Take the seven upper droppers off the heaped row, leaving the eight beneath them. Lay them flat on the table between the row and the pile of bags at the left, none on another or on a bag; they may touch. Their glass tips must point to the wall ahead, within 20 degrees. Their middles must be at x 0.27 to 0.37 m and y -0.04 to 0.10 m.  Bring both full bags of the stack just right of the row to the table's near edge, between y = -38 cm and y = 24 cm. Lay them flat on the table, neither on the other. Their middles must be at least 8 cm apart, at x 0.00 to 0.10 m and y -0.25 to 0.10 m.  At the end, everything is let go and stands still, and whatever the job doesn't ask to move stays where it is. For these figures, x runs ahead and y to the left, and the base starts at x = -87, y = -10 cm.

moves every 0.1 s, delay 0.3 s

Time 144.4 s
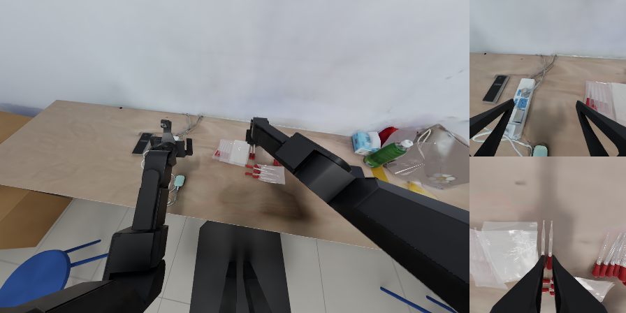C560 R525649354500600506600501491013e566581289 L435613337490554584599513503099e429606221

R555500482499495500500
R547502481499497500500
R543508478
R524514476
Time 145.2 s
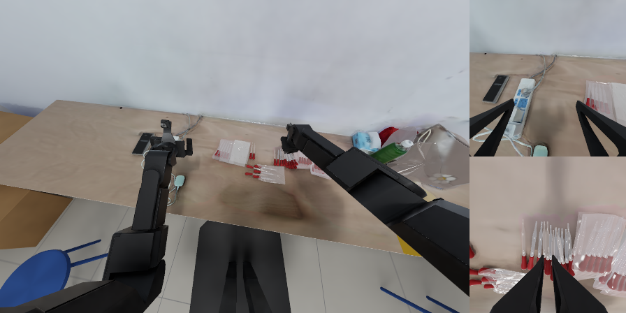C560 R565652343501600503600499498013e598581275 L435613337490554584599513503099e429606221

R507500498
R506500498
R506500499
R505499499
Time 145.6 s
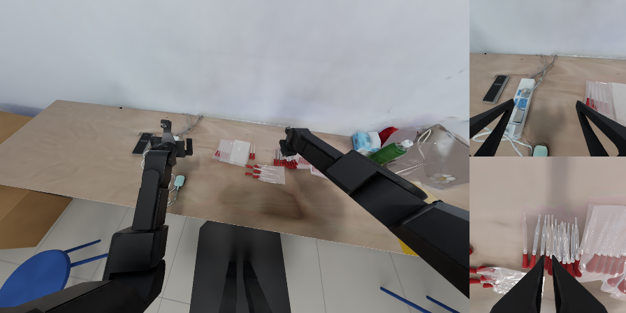C560 R563654340499600502600501498013e598581274 L435613337490554584599513503099e429606221

R503499500
hold
hold
hold
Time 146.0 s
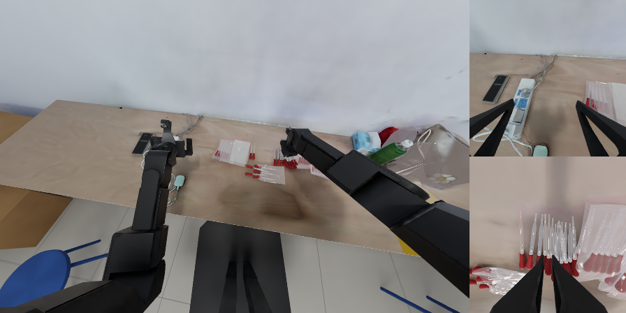C560 R564654340501600502600499498013e599581274 L435613337490554584599513503099e429606221

R500503496
R499506492498501500500
R499510488497501500500
R498511486497500501500
R498512485497500501500
R499513484497500500500
R499509488
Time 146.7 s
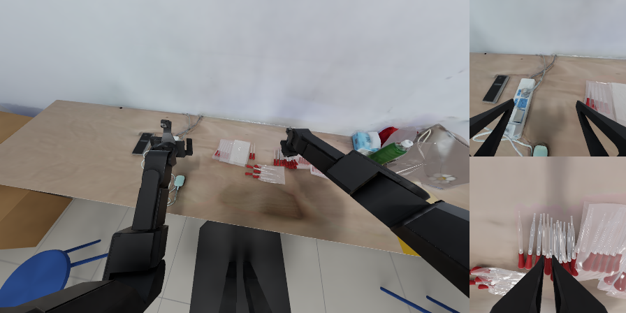C560 R564654340501600502600499498013e599581274 L435613337490554584599513503099e429606221

R499507491e502498500
R499506492e502498500
R501503495
hold
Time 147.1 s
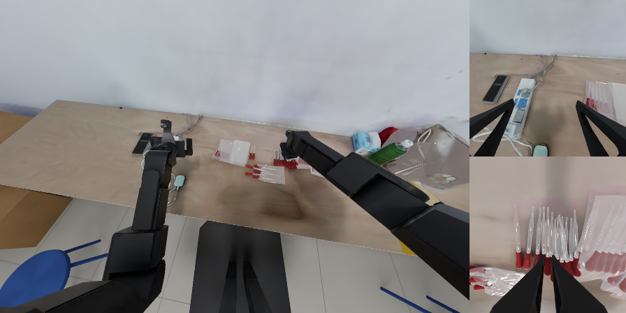C560 R564656337501600500600499498013e599582273 L435613337490554584599513503099e429606221

R499501498
R499501498
hold
hold
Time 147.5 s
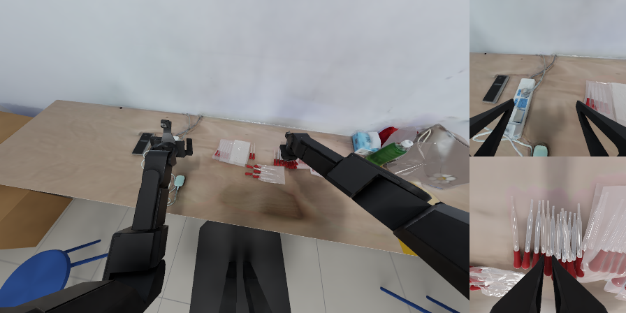C560 R564657335501600499600499498013e599581273 L435613337490554584599513503099e429606221

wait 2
R500501498
R500502497
R500503496499500500495
R501503496499500500495
R501503496499500500495
R501503496499500500495
R501503496499500500495
R501503496499500500495
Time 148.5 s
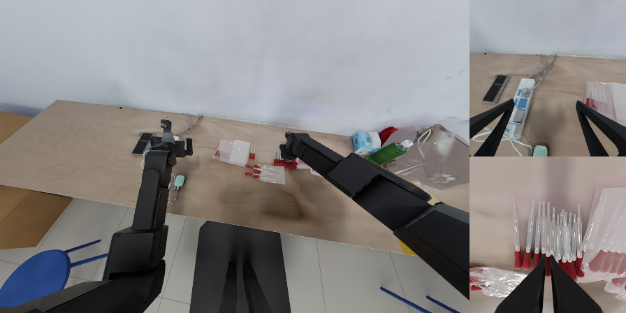C560 R564657336501600500600499498008e599581273 L435613337490554584599513503099e429606221

R501503496
R501503496
R501497502499500500508
R500492508
R500481506
R500472504
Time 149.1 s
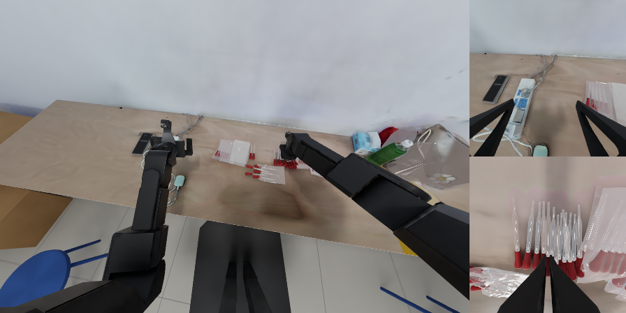C560 R564657336501600500600499498005e599581273 L435613337490554584599513503099e429606221

R500467504503500500500
R497470503503499501500e514484505
R495480505503498501500e509487507
R498486509504497499500
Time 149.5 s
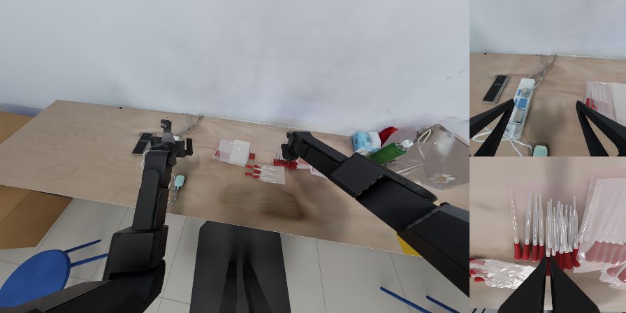C560 R565653333501600496600498497005e601580273 L435613337490554584599513503099e429606221

R497489511503499500500
R497490510
R498491510
R498490510
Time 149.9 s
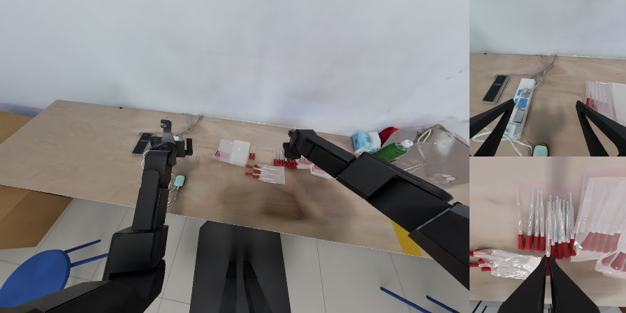C560 R565649332500600496600500497005e605577273 L435613337490554584599513503099e429606221

R498492508
R498496504
R498499501
hold
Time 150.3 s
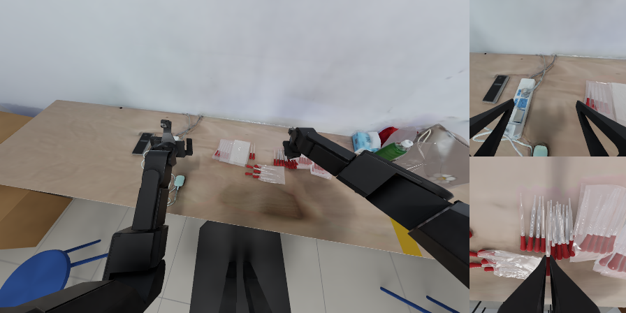C560 R565647334500600498600499498005e605577274 L435613337490554584599513503099e429606221

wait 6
R496500501501501499500
R491500503
R477501505502501501500
R466501509503502501500
R455502511503503501500e469505519
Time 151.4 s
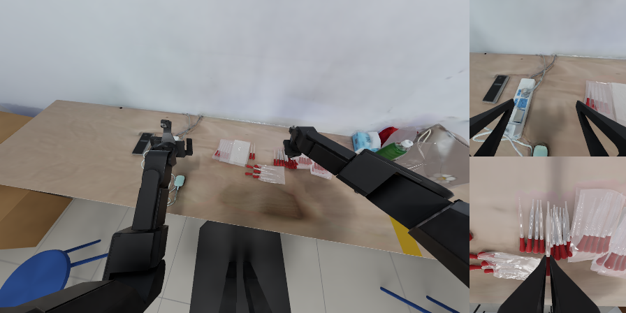C560 R565647335502600499600498496005e604577275 L435613337490554584599513503099e429606221

R451504514504504500500e463505522
R447504516504504500500
R446507514504505500500
R455516509502504500500
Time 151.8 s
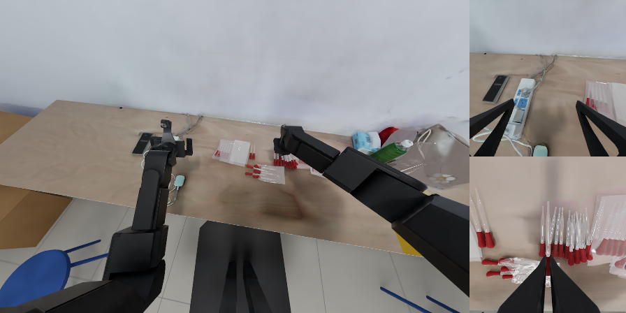C560 R552647339502600504600498492005e595579279 L435613337490554584599513503099e429606221

R465523506
R483524502
R492521501
R496515501
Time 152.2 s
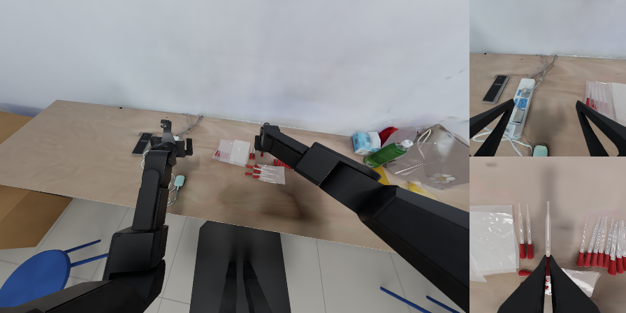C560 R533649344502599511599500488005e579582285 L435613337490554584599513503099e429606221

R496512500
R494506500
R494502499
R496500500
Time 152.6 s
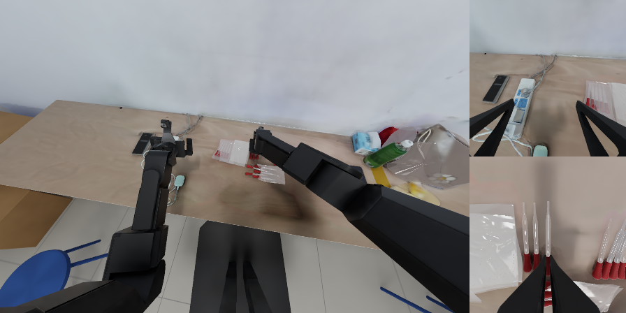C560 R528658345504599510599497487005e570584287 L435613337490554584599513503099e429606221

R497500500
R498500500
R498499500
R497499500
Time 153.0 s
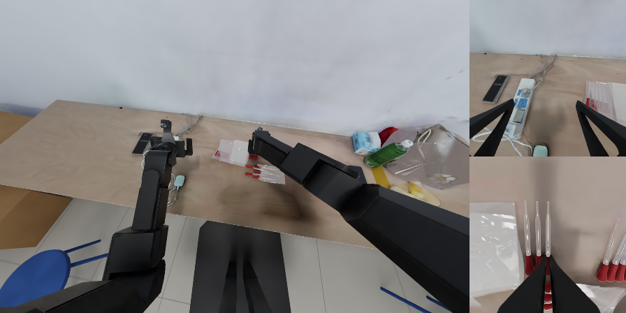C560 R527659345504599510599497487005e568584287 L435613337490554584599513503099e429606221

R498500500
R498500500500501501514
R500500500500501500507
hold
hold
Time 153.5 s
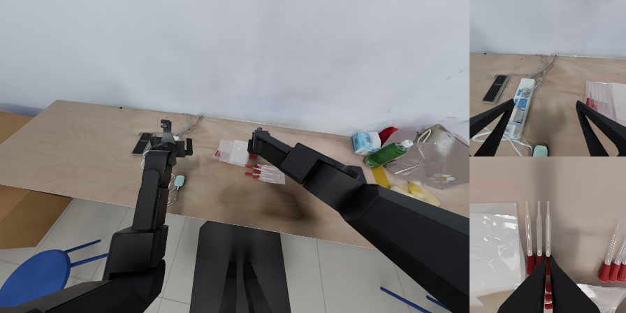C560 R526659345503599509599498486007e568584287 L435613337490554584599513503099e429606221

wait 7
R500495504
R500491508
R503480520500499500500
R506470529501498500500
R528475517500497500500
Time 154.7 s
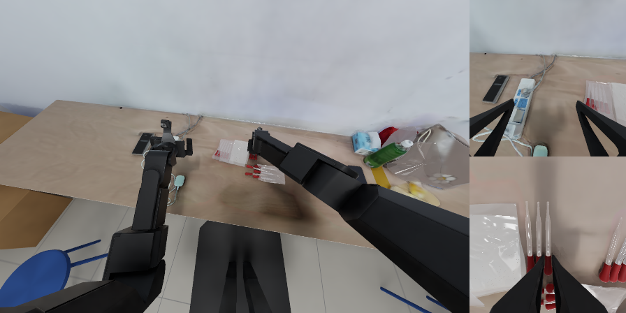C560 R526659346503600509599498486013e568583287 L435613337490554584599513503099e429606221

R550487498499496500500
R569500483498496499500
R569506475496496499500
R558505472496495500500
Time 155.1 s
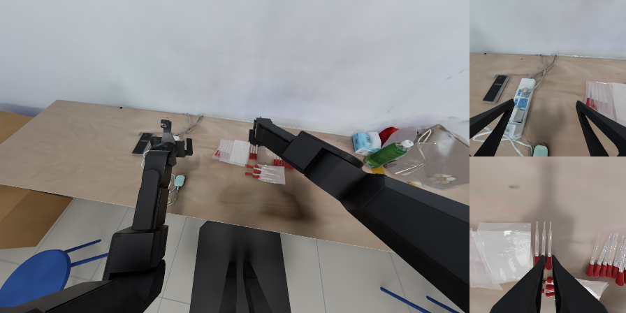C560 R529649354501600509599500490013e572578291 L435613337490554584599513503099e429606221

R552500476497494501500
R543503477498496501500
R541508475
R521512475
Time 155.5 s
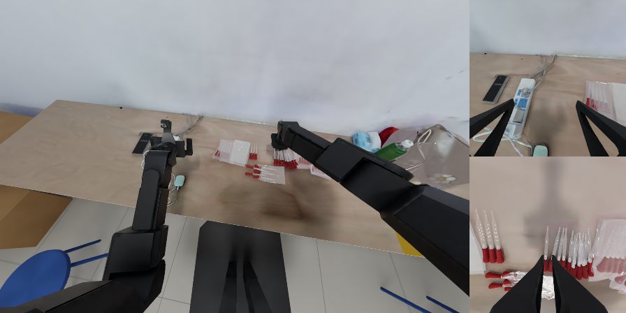C560 R555650346502600505600498496013e593577283 L435613337490554584599513503099e429606221

R506512478
R500506488
R499502493
R501501496
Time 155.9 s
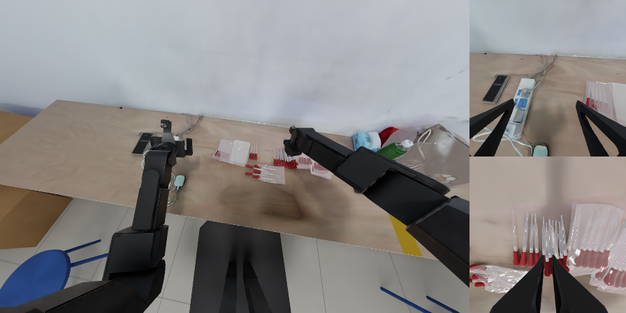C560 R568652339502600504600498498013e604576276 L435613337490554584599513503099e429606221

R501501495
R501501495
R501501495
R500502496
R501502497
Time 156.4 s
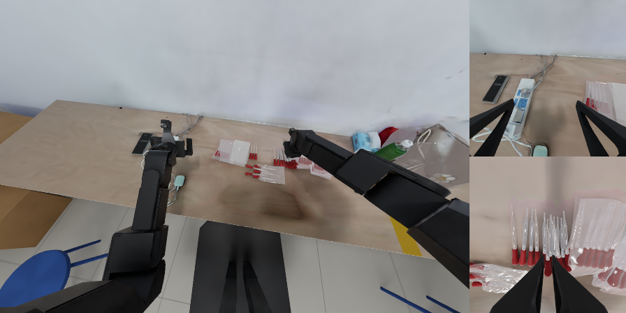C560 R567653338502600504600498498013e604576275 L435613337490554584599513503099e429606221

R501500498
hold
hold
R502500500
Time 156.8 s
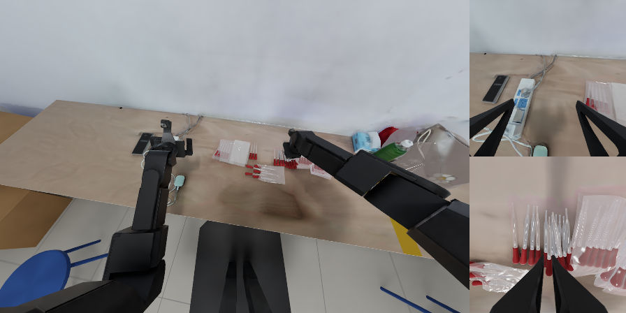C560 R567653337501600503600499499013e604577275 L435613337490554584599513503099e429606221

R502500500
R503504495499500499500
R504508490498500499500
R503511487497500500500
R501511486497500500500
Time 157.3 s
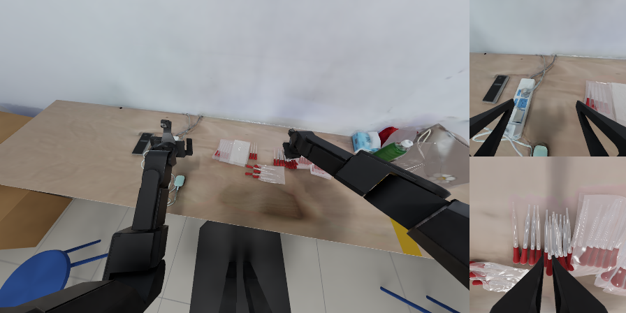C560 R567653336501600503600499499013e604577274 L435613337490554584599513503099e429606221

R500508490
R500506493
R501504495
R501502497
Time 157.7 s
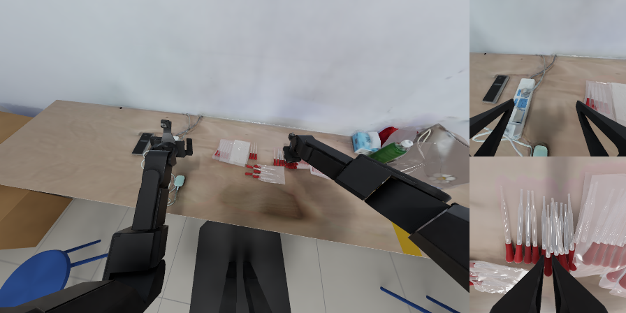C560 R567657332501600500600499498013e604578272 L435613337490554584599513503099e429606221

R501501498
R501501498
R501501498
R501501498
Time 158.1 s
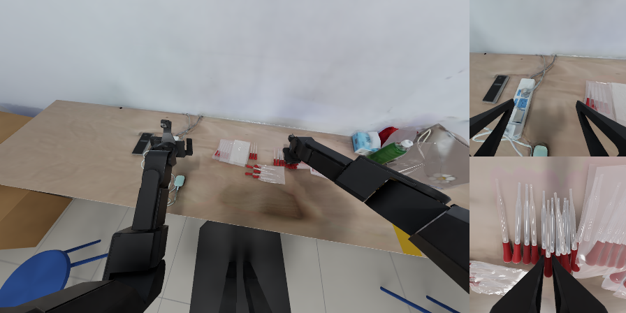C560 R567658331501600500600499498013e604579272 L435613337490554584599513503099e429606221

R501500499499500499495
R501500499499500500495
R500500499499500500495
R500500500499500500495
R499499500500500500495
R499499500500500500495
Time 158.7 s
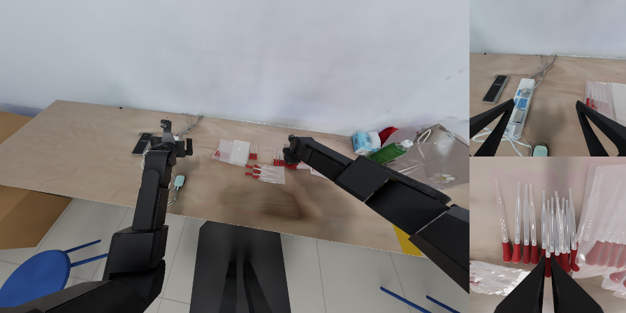C560 R567658331501600500600499498008e604579272 L435613337490554584599513503099e429606221

R499499500500499500495
R500500500500500500495
R500494507500500500508
R499489513
R500480509
R500471506
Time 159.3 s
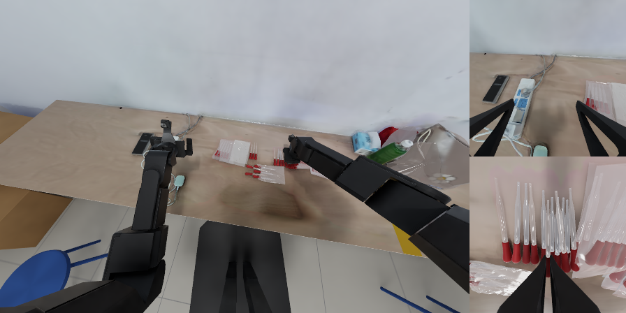C560 R567658331501600499600499498005e605578272 L435613337490554584599513503099e429606221

R498469503503499500500
R497471502503498500500
R495480505503498501500
R497487508503499501500
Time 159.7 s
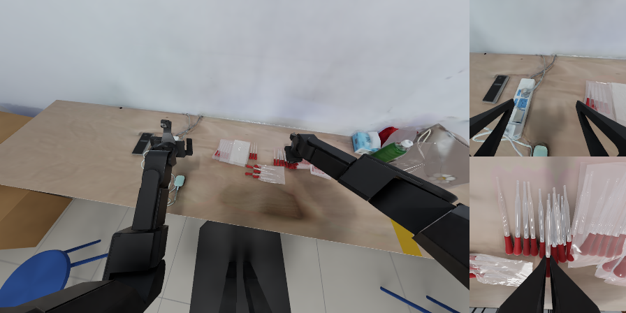C560 R568653330501600496600499497005e606577272 L435613337490554584599513503099e429606221

R499491508e502493506
R499492508e502493506
R500491509503499499500
R499491509
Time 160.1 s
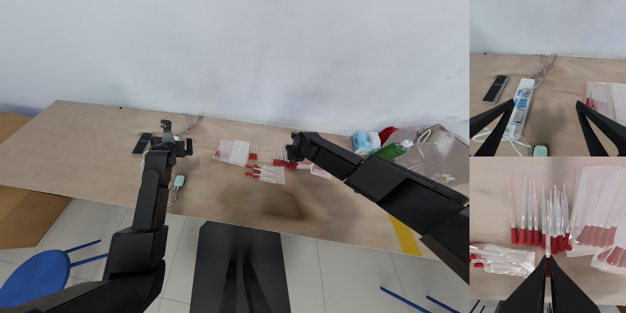C560 R568649328501600496600499498005e609575271 L435613337490554584599513503099e429606221

R499493507
R500496504
R500498502
hold
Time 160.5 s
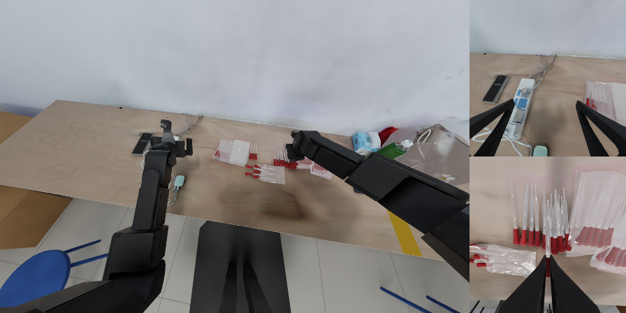C560 R567647330501600498600499498005e609574272 L435613337490554584599513503099e429606221

hold
R496499502
R491500504501501500500
R479501508503502500500
R468503511503503500500
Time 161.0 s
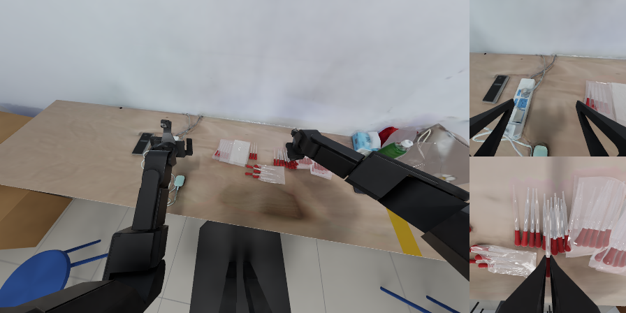C560 R567647331501600499600499498005e609574273 L435613337490554584599513503099e429606221

R451505514503502502500
R447506518505504501500
R447508518505505500500
R446509517504504500500e451510520
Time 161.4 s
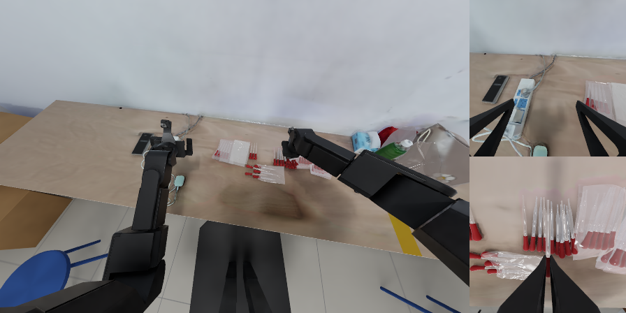C560 R560647334502600503600498494005e603576276 L435613337490554584599513503099e429606221

R455517513502504500500
R464522510501502500500
R480525503
R489524499498502499500
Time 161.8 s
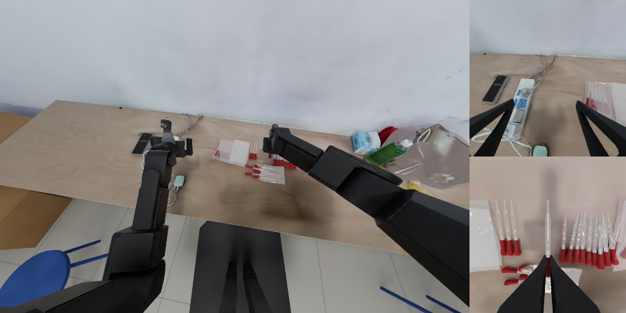C560 R540649342502599512599499488005e587581282 L435613337490554584599513503099e429606221

R494519497498502500500
R492516495497502501500
R492510495
R492506495
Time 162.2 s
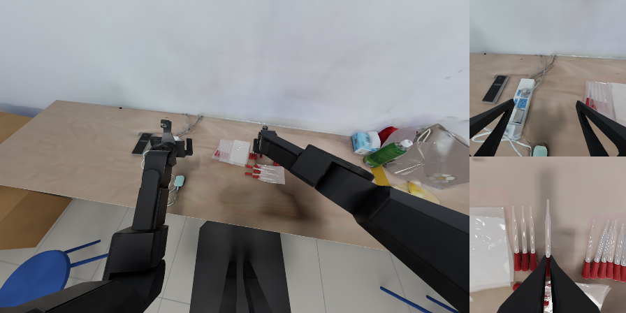C560 R532657345504599515599498487005e576583285 L435613337490554584599513503099e429606221

R494504495
R495504495
R495504495
R495505495
